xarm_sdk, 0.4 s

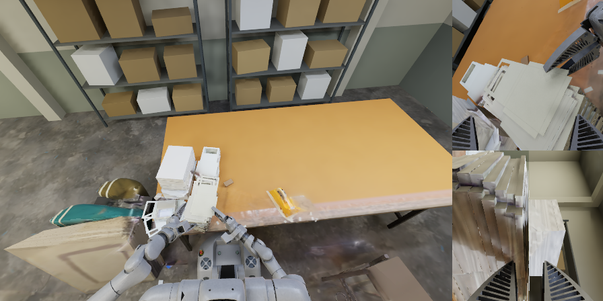R 466 67 151, 70 71 -1, 1 0 100, 33. L 401 194 260, 71 -34 -62, -71 -36 -61, 119. Camera -42 -29 1333, 64 0 -77, -3 -100 -3
right.set_servo_cartesian([465.8, 66.7, 151.1, 90.5, -0.2, 135.5])
right.set_gripper_position(233)
left.set_servo_cartesian([401.5, 194.2, 260.0, -135.4, -29.9, -89.1])
left.set_gripper_position(845)

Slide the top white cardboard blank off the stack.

right.set_servo_cartesian([465.2, 67.2, 151.5, 90.5, 0.1, 135.5])
right.set_gripper_position(0)
left.set_servo_cartesian([401.4, 194.1, 260.0, -135.5, -29.9, -89.0])
left.set_gripper_position(844)
